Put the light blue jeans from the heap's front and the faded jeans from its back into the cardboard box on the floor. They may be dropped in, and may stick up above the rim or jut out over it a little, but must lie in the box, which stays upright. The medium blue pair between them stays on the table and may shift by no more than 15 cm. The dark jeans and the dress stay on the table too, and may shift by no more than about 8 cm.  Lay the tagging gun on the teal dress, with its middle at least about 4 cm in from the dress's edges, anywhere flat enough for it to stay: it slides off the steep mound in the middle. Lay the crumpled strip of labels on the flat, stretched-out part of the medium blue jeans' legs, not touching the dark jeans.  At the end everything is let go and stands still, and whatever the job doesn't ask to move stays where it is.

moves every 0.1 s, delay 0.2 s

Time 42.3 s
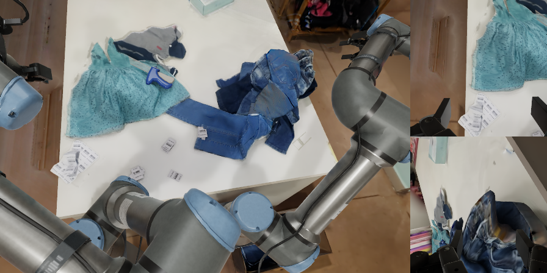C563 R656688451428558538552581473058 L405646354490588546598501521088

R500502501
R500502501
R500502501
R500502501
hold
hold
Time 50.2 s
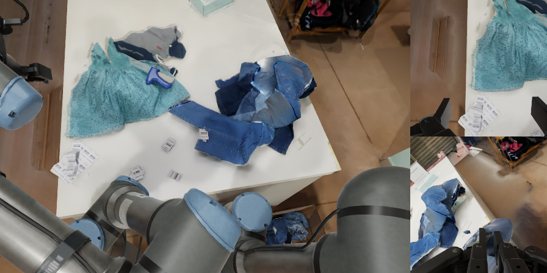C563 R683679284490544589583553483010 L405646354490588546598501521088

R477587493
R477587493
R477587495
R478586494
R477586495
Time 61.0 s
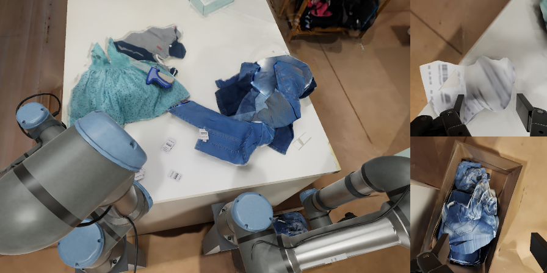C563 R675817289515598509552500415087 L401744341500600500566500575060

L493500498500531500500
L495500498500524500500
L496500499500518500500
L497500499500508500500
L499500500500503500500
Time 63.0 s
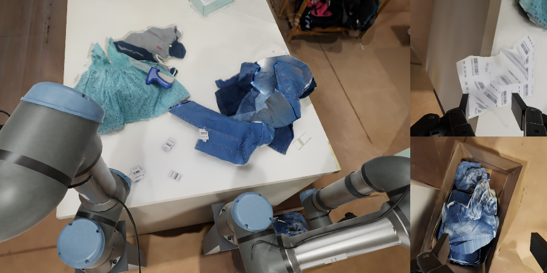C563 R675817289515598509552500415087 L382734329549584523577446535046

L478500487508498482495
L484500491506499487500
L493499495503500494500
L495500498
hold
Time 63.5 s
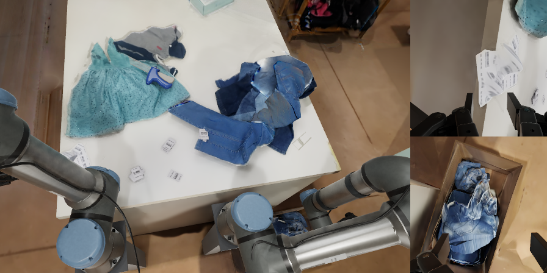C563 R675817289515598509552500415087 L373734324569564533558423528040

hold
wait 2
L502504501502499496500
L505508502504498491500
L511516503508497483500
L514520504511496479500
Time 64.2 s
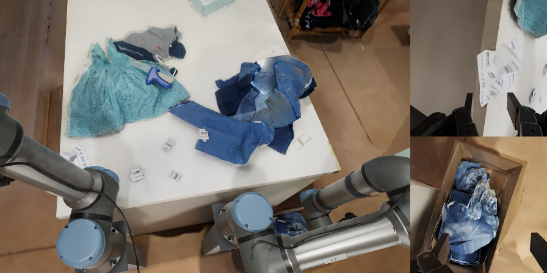C563 R675817289515598509552500415087 L373735324572560535554420527040

L515521505512496478500
L514517506510497481500
L517514508506498489500
L522513510502499495500
L523511512
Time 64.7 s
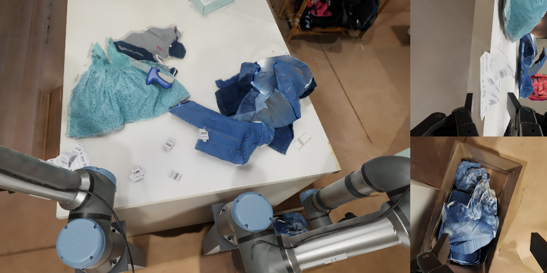C563 R675817289515598509552500415087 L380743326583531546527405515040

L522509512
L514505507500500500460
L507502503500500500460
L500499500500500500462
L500499500500500500478
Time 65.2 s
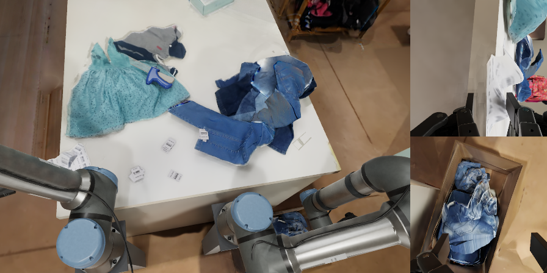C563 R675817289515598509552500415087 L387747330583531547527405515022

L500499500500501501485
L500500500500501501485
L500500500500500501485
hold
hold
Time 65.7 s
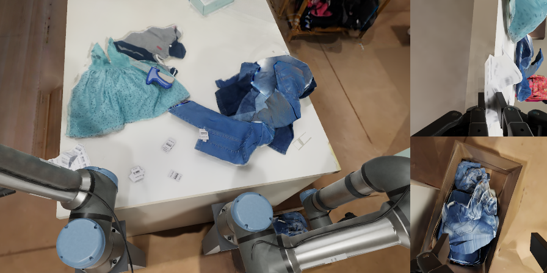C563 R675817289515598509552500415087 L387746330583531547527405515015

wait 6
L500488500
L500475500
L502457501
L504450502500500500488
L521451509500500500490
L537457515500501500492
L556465522500501500492
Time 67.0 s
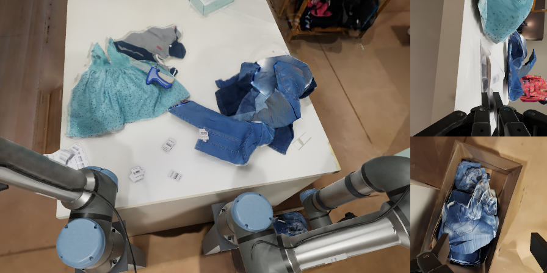C563 R675817289515598509552500415087 L389730331583531547527405515008

L562469524500500500492
L568474527
L568476528
L570482529500507500493
L571487530500514500492
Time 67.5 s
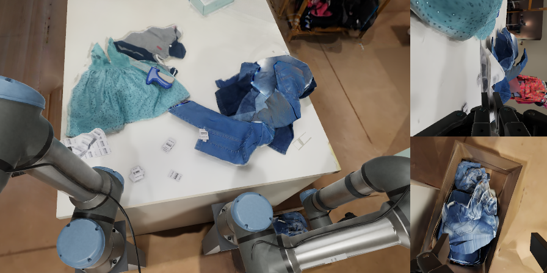C563 R675817289515598509552500415087 L417716342583531547527405515008

L571494531500520500493
L570497532500521500492
L569499533500521500492
L570499533500521500492
L569500532500520500492
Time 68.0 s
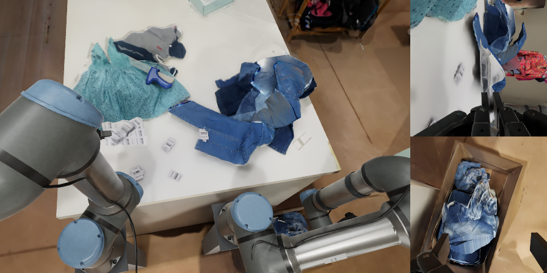C563 R675817289515598509552500415087 L448713357592531523530405507008

L570500532500521500493
L569500532500521500493
L570500533500521500492
L569500532500520500492
L569500532500520500492
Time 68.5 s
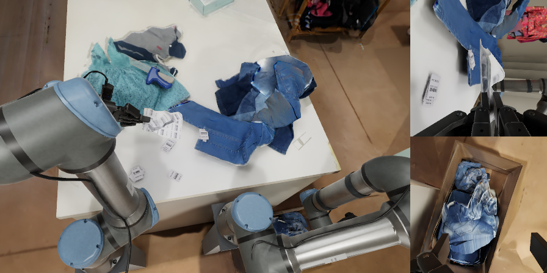C563 R675817289515598509552500415087 L479712372595531492531405497008

L568500532499521500492
L569501532499521500493
L561504526499519500492
L554507518500517500492
L544516505500510500492
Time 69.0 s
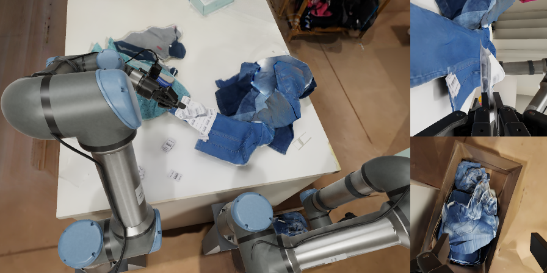C563 R675817289515598509552500415087 L512713387586531460528405487008

L541524496500504500493
L533529488
L529528486
L517524490
L509521495
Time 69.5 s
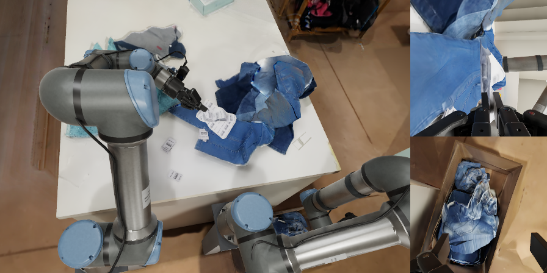C563 R675817289515598509552500415087 L527722386584531455527405485008

L501512499
L501506498
L501501498
hold
hold
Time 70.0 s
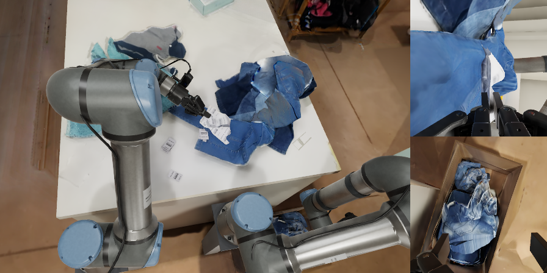C563 R675817289515598509552500415087 L529728385584531455527405486008

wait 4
L502507499502500504514
L505513497505500508511
L504515497506501510525
L502512499505501509514
L489505506503500505512
L480500511
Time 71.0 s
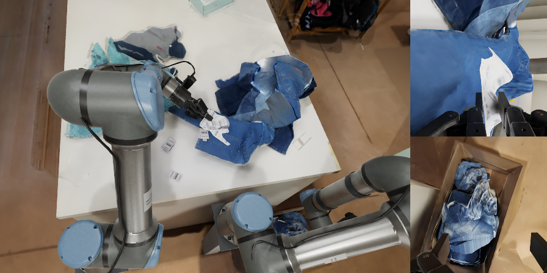C563 R675817289515598509552500415087 L530733384580541456537409480032

L473487515
L475478515
L475458513
L476442512
L473430504505500509515
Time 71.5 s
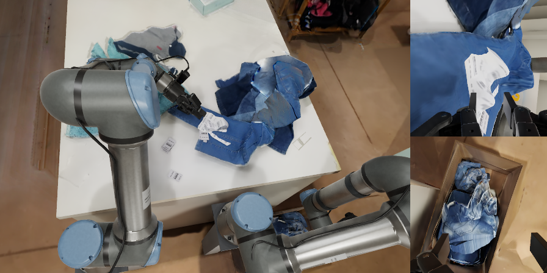C563 R675817289515598509552500415087 L521727389579543457538410480032

L470430497509500517515
L466430489514500525533
L465432487515500526520
L466436486515500526533
L469440486513500524520
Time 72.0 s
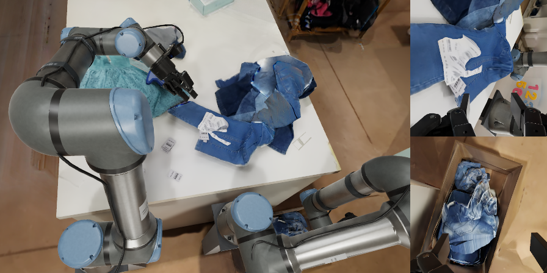C563 R675817289515598509552500415087 L507696387565568465560426468062

L476454490510500518522
L483466493508500513509
L492484496504500506506
L497491498
L500498500
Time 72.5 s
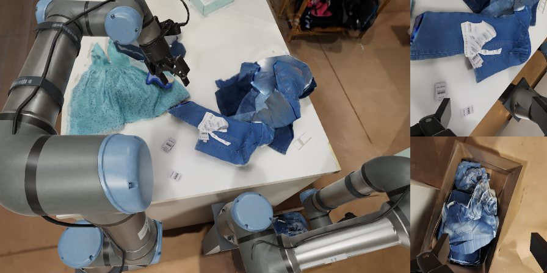C563 R675817289515598509552500415087 L497678382544587476576450459088

L500498501
L500498501
L500498500
hold
hold
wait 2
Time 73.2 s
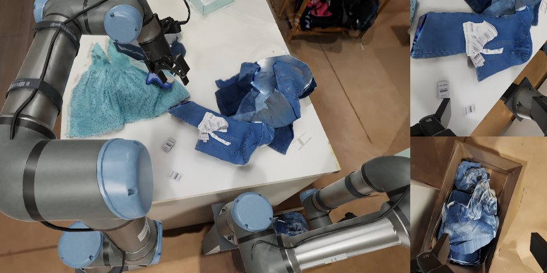C563 R675817289515598509552500415087 L497677383544587476576450459088

hold
hold
hold
hold
hold
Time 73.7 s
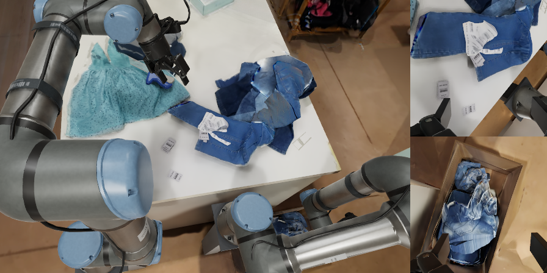C563 R675817289515598509552500415087 L497677382544587476576450459088

hold
hold
hold
hold
hold
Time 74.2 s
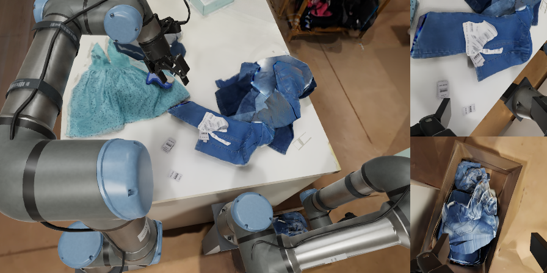C563 R675817289515598509552500415087 L497677382544587476576450459088

done
